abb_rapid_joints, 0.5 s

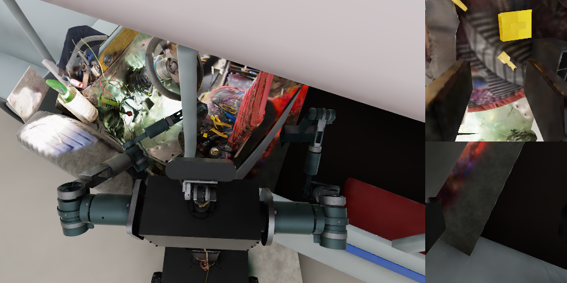R joints -70 74 100 -112 18 133 -5, 433 -406 137, 3 2 -100, 4 -100 -2, 80. L joints -134 -104 146 -57 -28 88 58, 556 58 49, 7 -8 -99, -92 37 -9, 37. Camera -170 -35 1263, 47 2 -88, 5 -100 1
T_ROB_R: MoveAbsJ [-69.5,74.0,99.7,-112.5,17.6,133.0,-4.7], vmax, fine, tool0;
T_ROB_R: g_MoveTo 80.0;
T_ROB_L: MoveAbsJ [-133.8,-104.2,146.4,-57.4,-28.2,87.6,57.7], vmax, fine, tool0;
T_ROB_L: g_MoveTo 36.7;

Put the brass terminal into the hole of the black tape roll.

T_ROB_L: MoveAbsJ [-133.6,-104.2,146.5,-56.3,-28.3,86.5,58.7], vmax, fine, tool0;
T_ROB_L: g_MoveTo 34.9;
